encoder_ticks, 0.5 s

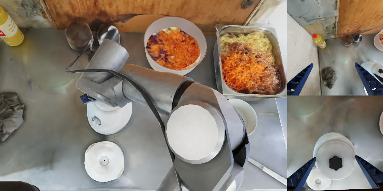R joints 52 -160 -61 -105 69 -50 127, 416 -124 181, 20 9 -98, 42 -91 1, 101. L joints 24 164 39 -55 -31 -71 -94, 537 219 506, 57 -8 -82, -14 -99 0, 101. Camera 156 -211 873, 35 -5 -94, -1 -100 5
2634,223,1358,852,2837,1476,3493,101,2318,3912,2492,1424,1692,1243,973,101

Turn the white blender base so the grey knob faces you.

2663,249,1328,862,2822,1472,3329,60,2318,3912,2492,1424,1692,1243,973,101
